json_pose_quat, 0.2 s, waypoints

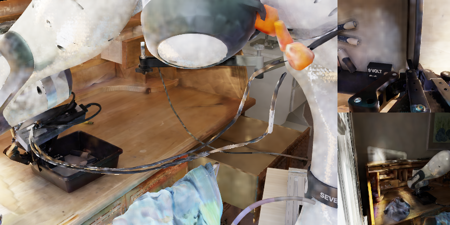R 621 -42 225, 9 -26 -96, 43 88 -20, 7. Camera 108 661 715, 26 -88 -40, -96 -28 0
{"arm": {"position": [0.621, -0.042, 0.225], "rotation": [0.072, 0.215, 0.967, -0.118], "gripper": 0.007}}

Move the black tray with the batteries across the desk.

{"arm": {"position": [0.617, -0.042, 0.226], "rotation": [0.069, 0.221, 0.966, -0.115], "gripper": 0.000}}
